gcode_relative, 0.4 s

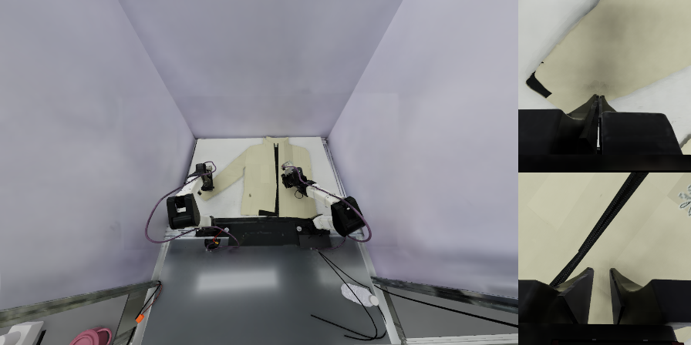R 301 -160 76, 63 39 -67, 54 -84 2, 21. L 262 347 51, 33 5 -94, 14 -99 0, 0. Camera -153 16 959, 51 0 -86, -1 -100 -1

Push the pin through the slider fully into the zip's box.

T1 G91 G1 X-32.1 Y4.8 Z19.2 A-6.6 B7.2 C-17.5 S21.3
T2 G91 G1 X23.5 Y-59.2 Z0.2 A-0.2 B0.6 C-14.2 S0.0
